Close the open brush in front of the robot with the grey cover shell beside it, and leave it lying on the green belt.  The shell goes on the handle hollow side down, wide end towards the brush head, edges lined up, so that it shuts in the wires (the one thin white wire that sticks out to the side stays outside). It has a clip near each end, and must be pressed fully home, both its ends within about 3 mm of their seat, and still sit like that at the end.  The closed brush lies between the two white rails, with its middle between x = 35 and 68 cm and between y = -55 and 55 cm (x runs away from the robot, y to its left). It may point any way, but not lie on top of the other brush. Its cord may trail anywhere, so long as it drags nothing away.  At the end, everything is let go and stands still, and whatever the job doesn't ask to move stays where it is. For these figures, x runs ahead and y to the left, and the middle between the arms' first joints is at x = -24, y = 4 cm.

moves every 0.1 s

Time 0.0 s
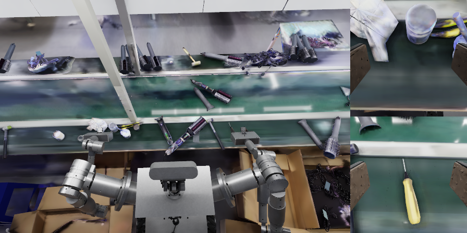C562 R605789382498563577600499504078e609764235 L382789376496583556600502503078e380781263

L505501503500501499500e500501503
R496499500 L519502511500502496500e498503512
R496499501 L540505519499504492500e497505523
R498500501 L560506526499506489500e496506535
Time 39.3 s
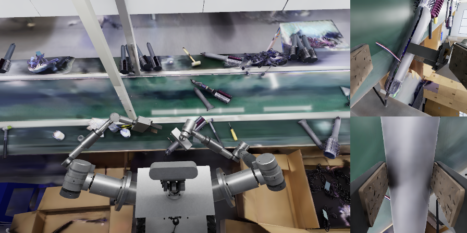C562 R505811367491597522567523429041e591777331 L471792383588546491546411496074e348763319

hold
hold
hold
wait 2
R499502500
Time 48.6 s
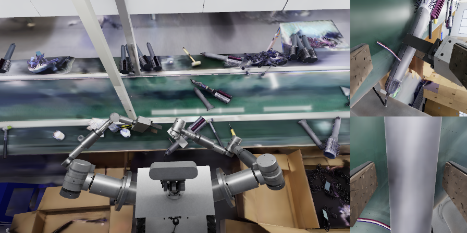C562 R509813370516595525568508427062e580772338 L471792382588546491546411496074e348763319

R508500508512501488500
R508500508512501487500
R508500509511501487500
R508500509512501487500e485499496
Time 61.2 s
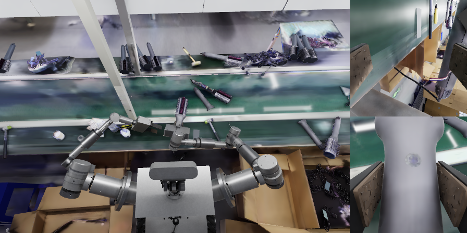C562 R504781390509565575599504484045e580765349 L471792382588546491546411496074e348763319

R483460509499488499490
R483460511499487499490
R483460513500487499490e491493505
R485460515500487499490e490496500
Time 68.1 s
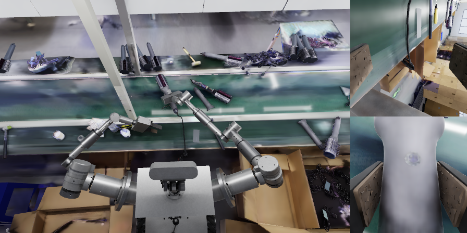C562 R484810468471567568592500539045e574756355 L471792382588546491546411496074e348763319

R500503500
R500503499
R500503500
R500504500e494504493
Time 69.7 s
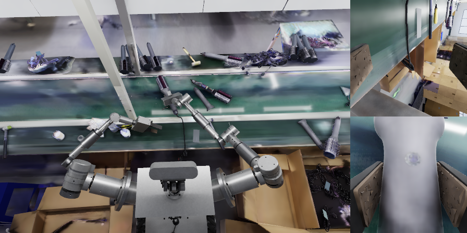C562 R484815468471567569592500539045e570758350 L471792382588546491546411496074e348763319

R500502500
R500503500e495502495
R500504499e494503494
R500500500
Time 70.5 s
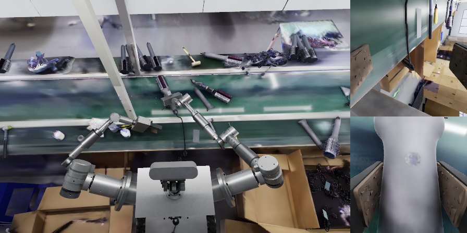C562 R484815468471567569592500539048e568759349 L471792382588546491546411496074e348763319

R500501499500500500526
R501501499500500500519
hold
hold
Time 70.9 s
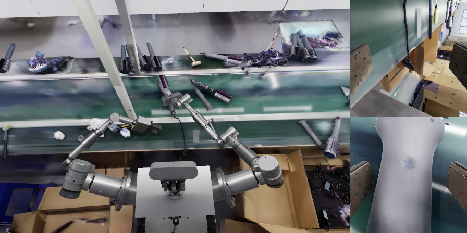C562 R483814468471566569592500539071e569759349 L471792382588546491546411496074e348763319

hold
R502490493500500500508
R505480486500500500508
R509471480
R511467476
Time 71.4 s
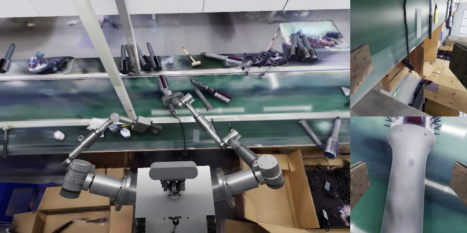C562 R485804462471566569592500539078e572763346 L471792382588546491546411496074e348763319

R511468477
R510472479
R505485489
R502497497e498503495
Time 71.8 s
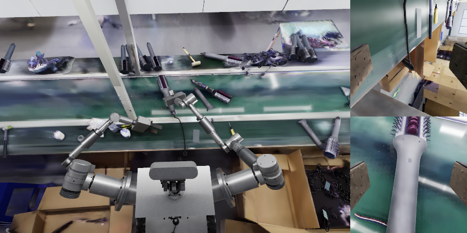C562 R489795456471566569592500539078e576767343 L471792382588546491546411496074e348763319

Re497502496
hold
hold
hold
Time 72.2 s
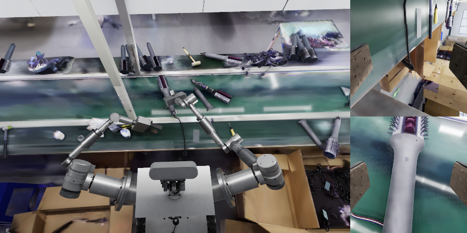C562 R490796456471566569592499539078e576767342 L471792382588546491546411496074e348763319

hold
hold
hold
hold
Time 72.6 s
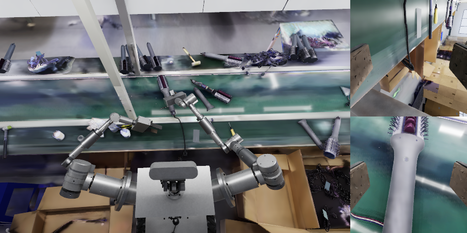C562 R490795456471566569592499539078e576767342 L471792382588546491546411496074e348763319

hold
hold
hold
hold
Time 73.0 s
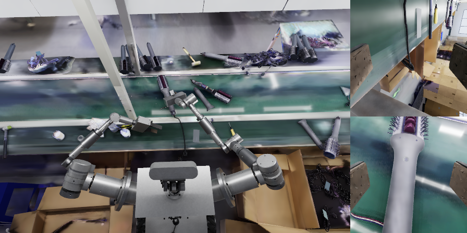C562 R490795456471566569592499539078e576767342 L471792382588546491546411496074e348763319

hold
hold
hold
hold
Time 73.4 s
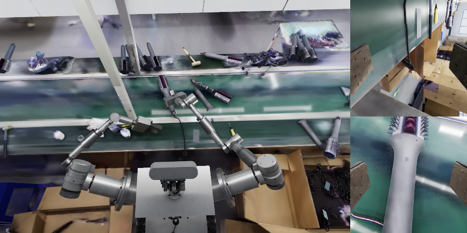C562 R490795456471566569592499539078e576767342 L471792382588546491546411496074e348763319

done
